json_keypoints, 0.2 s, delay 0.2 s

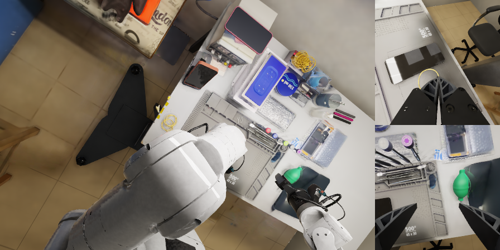R 294 -384 119, 20 -4 -98, -15 -99 1, 89. L 227 -87 65, -34 -34 -87, -88 45 17, 1. Camera 353 256 818, -8 -25 -96, 54 -83 17
{"right": {"points": [270.2, -379.9, 236.1, 302.7, -330.6, 118.2, 285.9, -438.3, 119.0]}, "left": {"points": [267.8, -45.3, 169.4, 217.2, -81.9, 66.4, 235.9, -91.4, 62.8]}}

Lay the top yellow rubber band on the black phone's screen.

{"right": {"points": [270.1, -380.0, 235.9, 302.7, -330.4, 118.0, 285.8, -438.8, 118.8]}, "left": {"points": [271.4, -106.1, 133.9, 219.5, -143.4, 31.8, 236.9, -152.6, 28.3]}}
